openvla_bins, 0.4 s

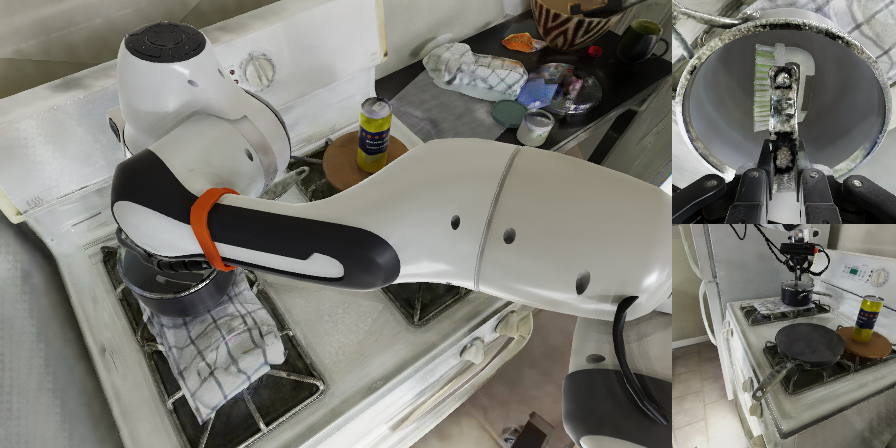R -246 18 673, -29 52 80, -8 82 -57, 16. Camera 732, 0 -57 -82

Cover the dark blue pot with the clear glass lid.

128 129 128 126 127 128 102
